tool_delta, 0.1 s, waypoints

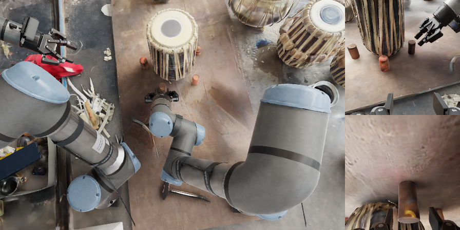R -58 920 354, -4 74 67, -100 0 -6, 51. L -404 776 456, 81 57 -10, -13 0 -99, 56. Camera 989, -1 97 26, 100 1 0

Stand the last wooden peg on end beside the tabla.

R469499431499500500537 L500500500500499500501
